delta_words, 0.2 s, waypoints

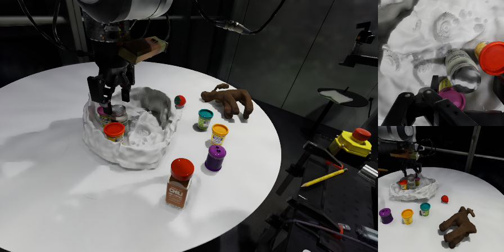R -156 274 432, 2 100 -1, -32 0 -95, 69. Camera 366, 8 58 81, 99 -14 0

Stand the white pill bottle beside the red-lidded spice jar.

R left 3 down 15 away 1 tipleft 1 close 40
